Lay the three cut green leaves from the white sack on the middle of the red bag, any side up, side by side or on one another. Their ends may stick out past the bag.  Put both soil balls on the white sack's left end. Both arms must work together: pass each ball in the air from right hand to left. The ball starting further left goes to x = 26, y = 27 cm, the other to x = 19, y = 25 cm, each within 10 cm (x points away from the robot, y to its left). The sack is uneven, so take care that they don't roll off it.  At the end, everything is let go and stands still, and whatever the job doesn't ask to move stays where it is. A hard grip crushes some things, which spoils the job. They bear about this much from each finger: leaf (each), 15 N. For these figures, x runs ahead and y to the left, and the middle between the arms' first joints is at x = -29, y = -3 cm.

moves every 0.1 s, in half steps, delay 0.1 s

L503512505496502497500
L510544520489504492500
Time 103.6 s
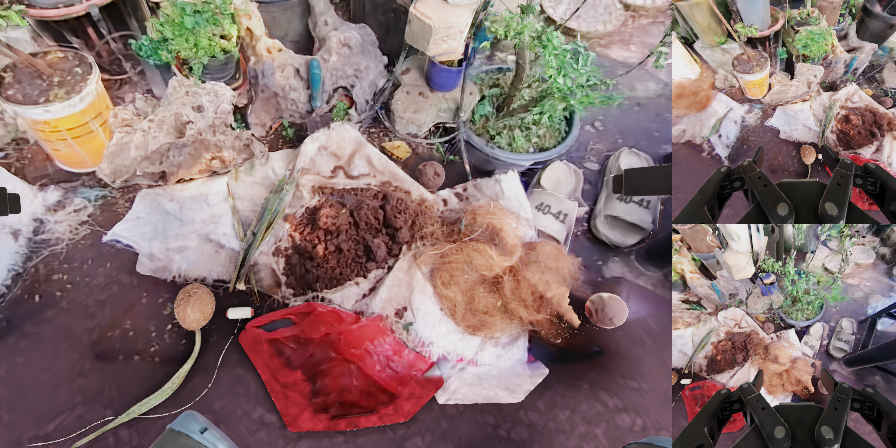C562 R592586315499587550600499504088 L408587307498587549600500506088

L524596540477508485500
L545658560460514477500
L578720573445520474500
L571688559452518479500
L602724554442520482500
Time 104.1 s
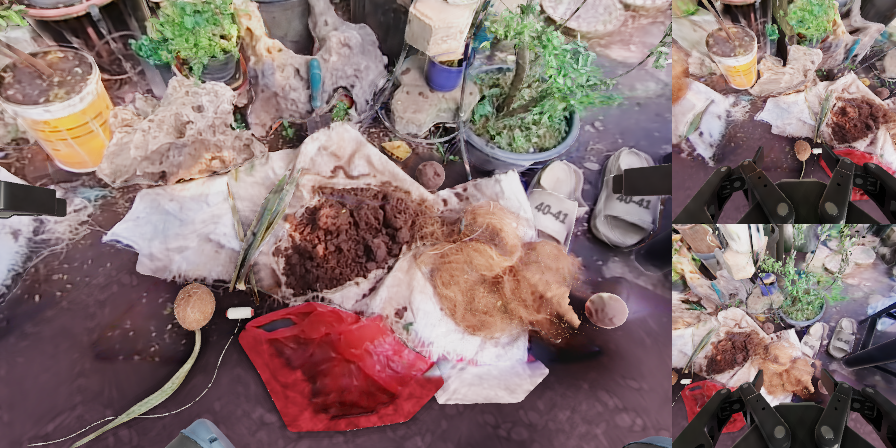C562 R592586315499587550600499504088 L412604313508593536600491501088

L630752539434524488500
L611708526445520493500
L634734506439524499500
L646740484437526504500
L619692479451522504500
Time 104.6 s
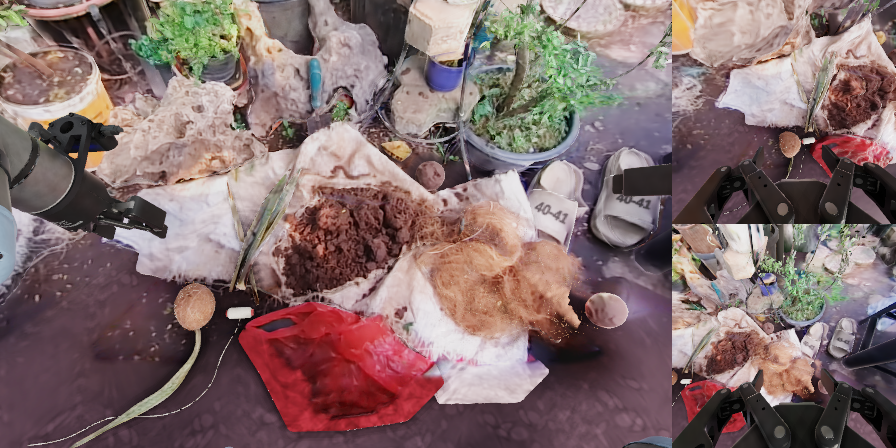C562 R592586315499587550600499504088 L429637319516599505599484494088

L622692463451522509500
L609670453456522510500
L589640454463518511500
L563598465475514508500
L540560476485508505500
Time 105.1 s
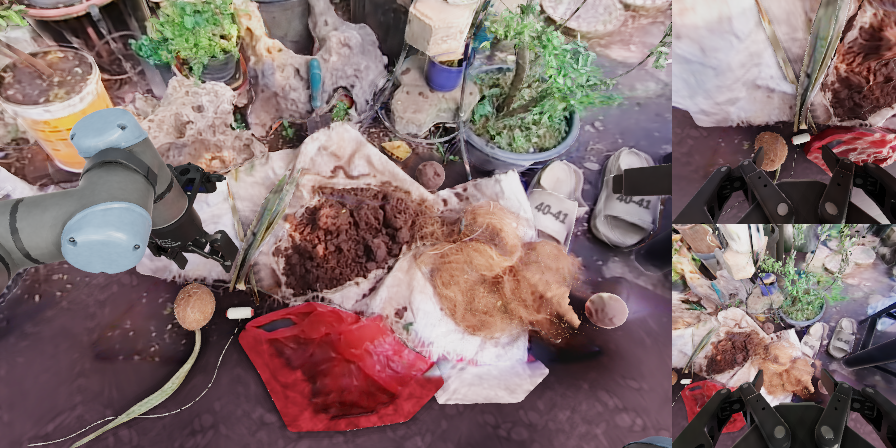C562 R592586315499587550600499504088 L447665314512597479598485487088

L520532486493504504500
L510516493
L505508496
L503504496
hold
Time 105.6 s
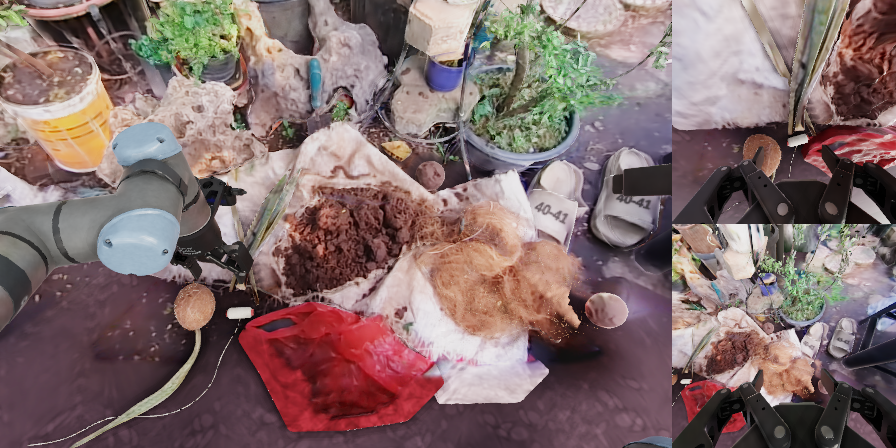C562 R592586315499587550600499504088 L450670312509596474598487485088

hold
hold
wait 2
L498502501500500500460
L498504501500500500460
L500506500500502500460
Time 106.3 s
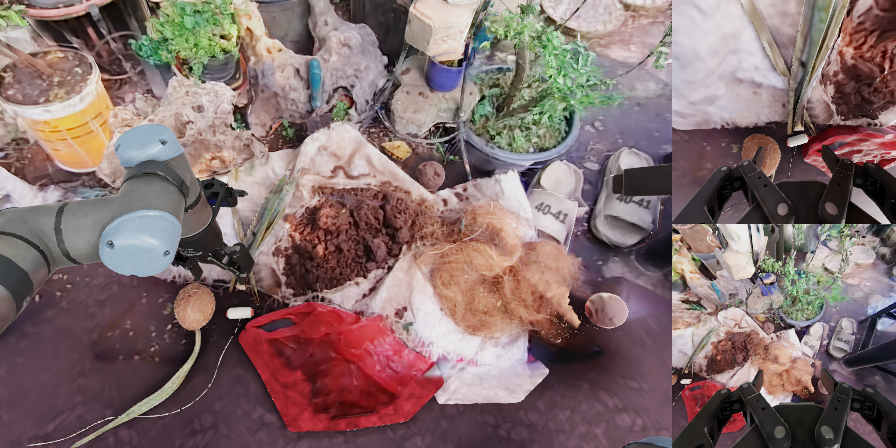C562 R592586315499587550600499504088 L450671312509596474598487485088

L500508500
L499508498499502498460
L499508498499502498460
L501508497499502498469
L501508497500502500472
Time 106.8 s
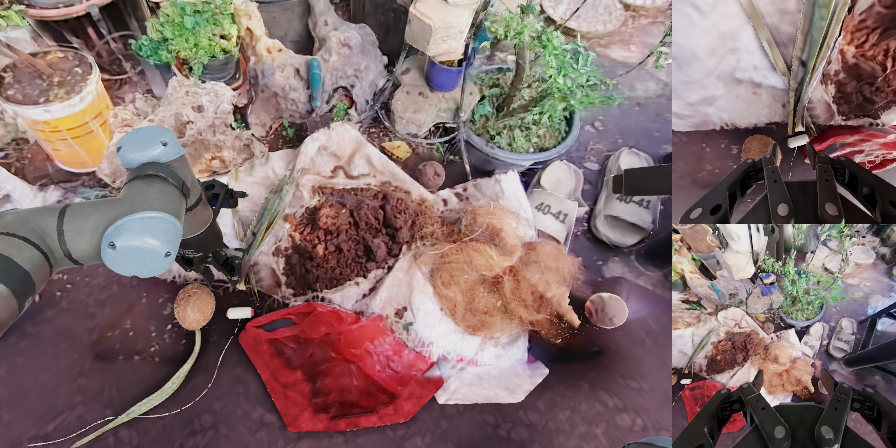C562 R592586315499587550600499504088 L450672312509596474598487484045

L500508500500502500477
L500508500500502500489
L500508500
L501508497
L501508497
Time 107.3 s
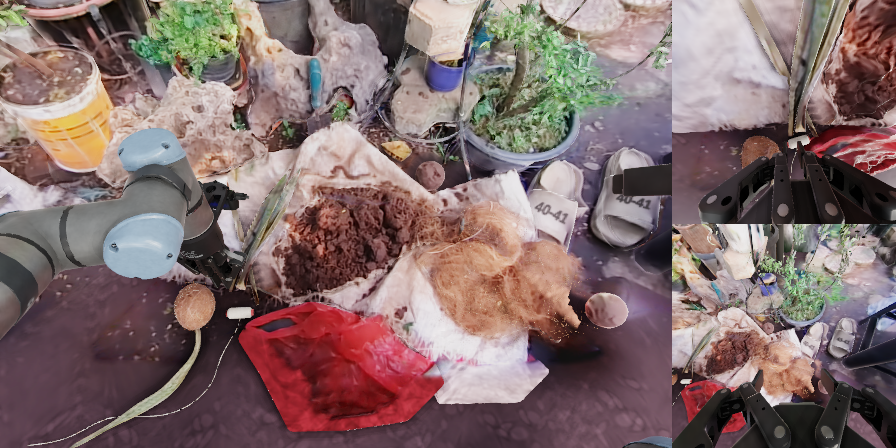C562 R592586315499587550600499504088 L450673312509596474598486483019

L501508497
L501508497500502500500
L501508497
L501508497
L501510497
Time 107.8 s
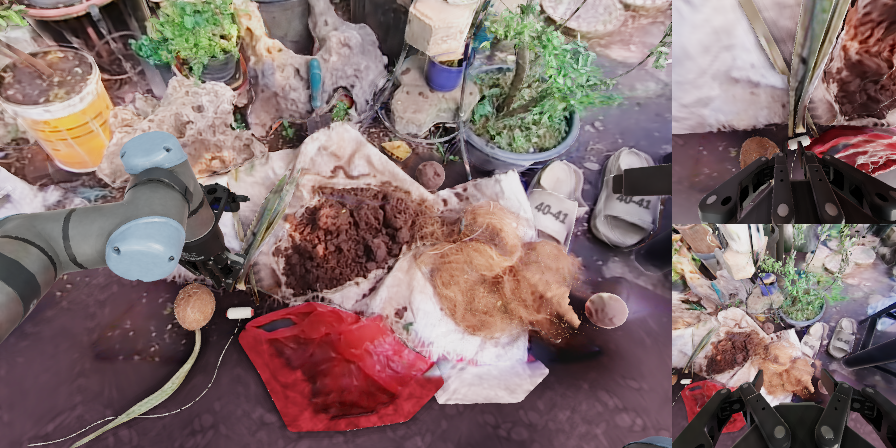C562 R592586315499587550600499504088 L450674311509596474598486483020

L502510499500504500500
L500510500
L500508500
L499508498
L501508497
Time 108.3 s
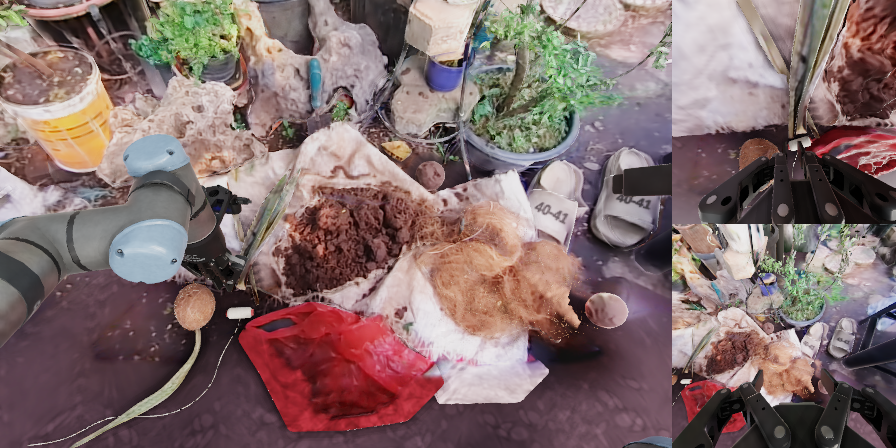C562 R592586315499587550600499504088 L451675311508596474597487481020

L501508497
L501508497
L501508497500502500500
L501508497
L502508499
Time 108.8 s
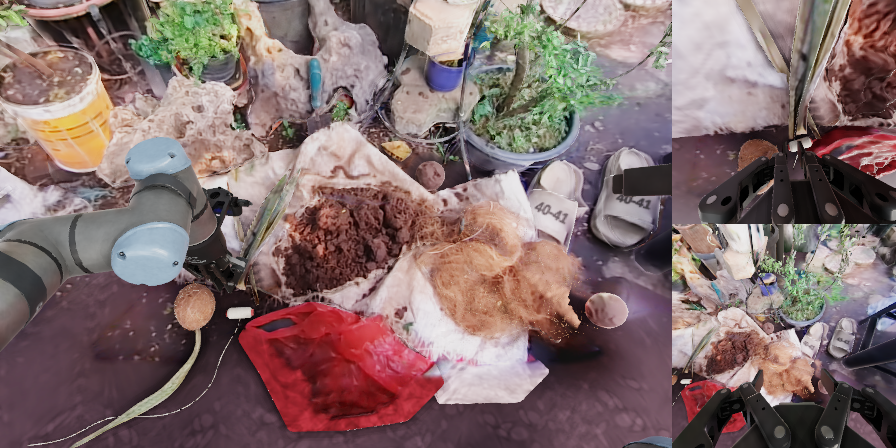C562 R592586315499587550600499504088 L451676311508596474597487481020

L502508499500504500500
L502508499
L499508498
L499510498
L499510498
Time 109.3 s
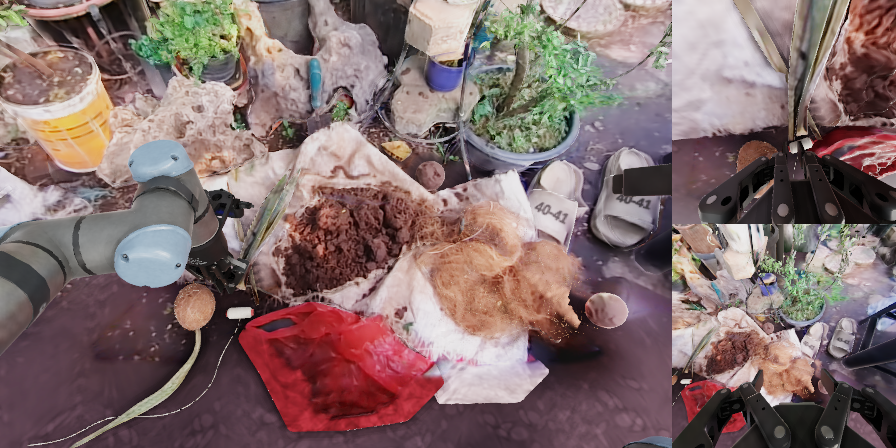C562 R592586315499587550600499504088 L451677310508596474597487480020

L501508497
L501508497
L501508497
L501508497
L502508499
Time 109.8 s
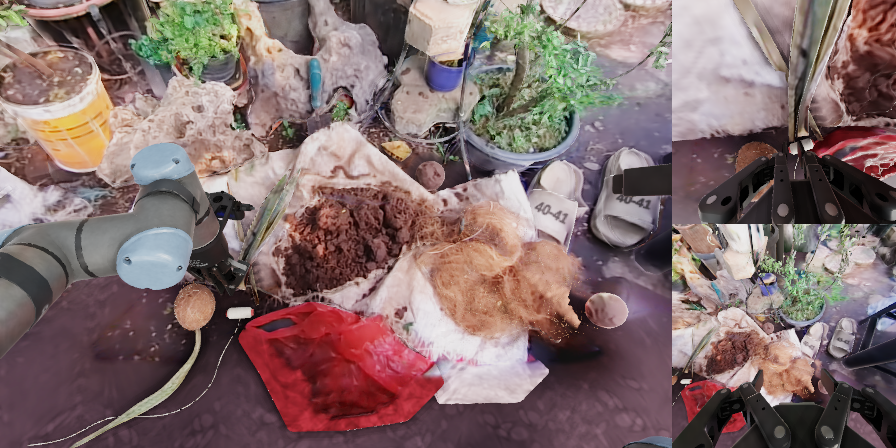C562 R592586315499587550600499504088 L451679310508596474597487479020

L502508499
L502508499
L501508497
L501508497
L501510497
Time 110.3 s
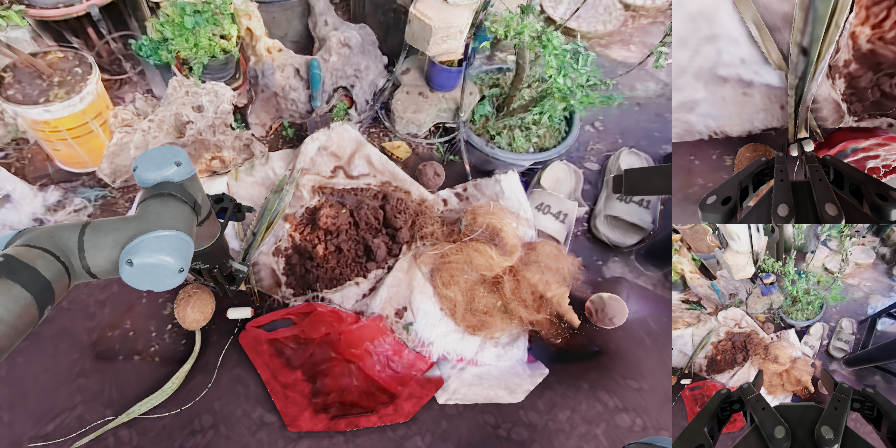C562 R592586315499587550600499504088 L451680310508596474597487479020

L501510497
L501510497
L499508498
L500506500
L500504500
